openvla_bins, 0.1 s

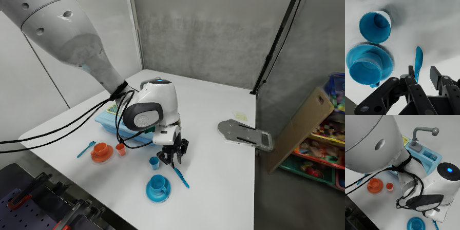R 14 199 546, 14 87 47, 83 -36 42, 33. Camera 564, 0 -78 -63

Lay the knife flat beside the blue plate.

128 117 119 128 128 128 93
